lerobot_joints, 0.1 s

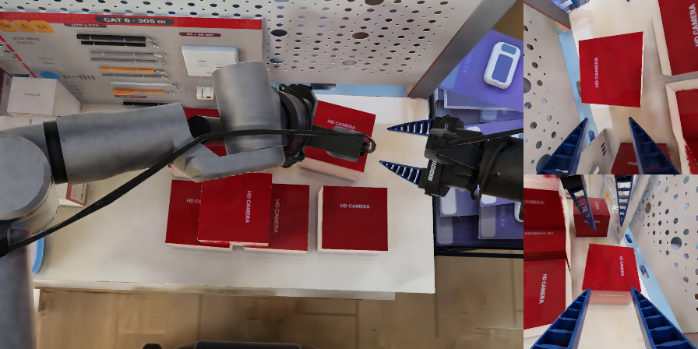R joints -26 -67 29 -81 53 -56 -8, 421 -212 138, 27 78 -56, 96 -21 18, 51. L joints -94 32 -85 -84 -100 -52 -63, 447 -66 142, 25 -31 -92, -93 20 -32, 51. Camera 198 -8 994, 19 1 -98, 4 -100 0
{"right_j1.pos": -26.3, "right_j2.pos": -66.9, "right_j3.pos": 29.2, "right_j4.pos": -81.2, "right_j5.pos": 52.8, "right_j6.pos": -55.8, "right_j7.pos": -7.8, "right_grip.pos": 50, "left_j1.pos": -93.8, "left_j2.pos": 31.9, "left_j3.pos": -85.4, "left_j4.pos": -83.9, "left_j5.pos": -100.1, "left_j6.pos": -52.4, "left_j7.pos": -63.3, "left_grip.pos": 50}

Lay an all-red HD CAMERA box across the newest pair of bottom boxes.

{"right_j1.pos": -27.1, "right_j2.pos": -66.0, "right_j3.pos": 29.9, "right_j4.pos": -80.2, "right_j5.pos": 53.4, "right_j6.pos": -55.5, "right_j7.pos": -7.8, "right_grip.pos": 50, "left_j1.pos": -92.6, "left_j2.pos": 31.4, "left_j3.pos": -84.9, "left_j4.pos": -82.2, "left_j5.pos": -100.4, "left_j6.pos": -52.3, "left_j7.pos": -61.9, "left_grip.pos": 49}
